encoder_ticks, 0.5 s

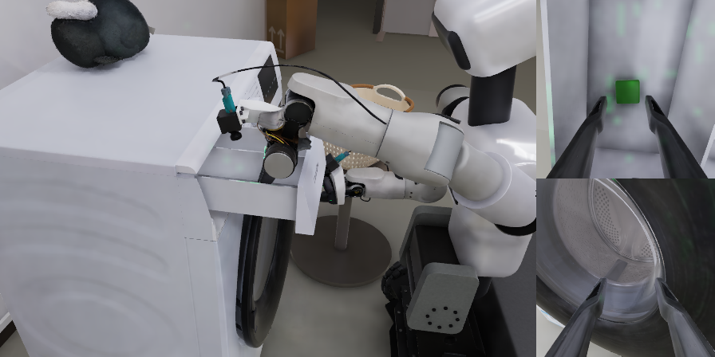R joints -1 -6 0 1 0 13 1, 342 -158 539, 97 22 -6, 23 -97 7, 41. L joints -129 28 -127 49 -129 14 82, 393 193 798, 35 1 -93, 2 -100 0, 35. Camera 324 762 1190, 8 -83 -56, -100 -10 0
2034,1985,2051,2057,2050,2198,2054,41,578,2362,604,2606,581,2210,2979,35

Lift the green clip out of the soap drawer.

2034,1985,2051,2057,2050,2198,2054,41,595,2356,603,2621,577,2202,2990,36
